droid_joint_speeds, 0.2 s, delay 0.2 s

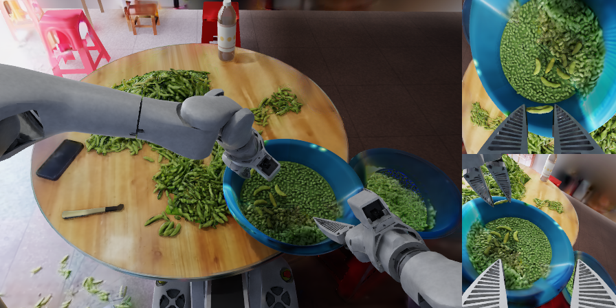R joints -139 -62 65 -168 114 -64 -56, 363 -259 231, 76 2 -65, 34 -86 37, 119. L joints -21 27 110 -118 -15 42 -46, 523 -75 174, 36 -25 -90, -61 67 -43, 45. Camera 37 20 825, 63 -4 -77, -3 -100 3

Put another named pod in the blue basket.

[0.00, 0.00, 0.00, 0.00, 0.00, 0.00, 0.00, 0.01, 0.24, -0.12, -0.04, 0.22, 0.18, -0.03, 0.04, 0.64]
